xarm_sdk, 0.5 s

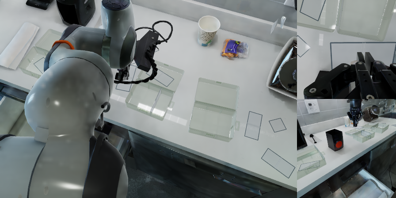R 501 -23 140, 2 1 -100, -99 14 -2, 6. Camera -1 -151 962, 45 4 -89, 9 -100 0
arm.set_servo_cartesian([500.7, -23.1, 139.7, -179.0, 0.5, -97.8])
arm.set_gripper_position(58)

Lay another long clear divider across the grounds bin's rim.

arm.set_servo_cartesian([550.0, 129.4, 172.3, -179.9, -0.3, -60.7])
arm.set_gripper_position(0)
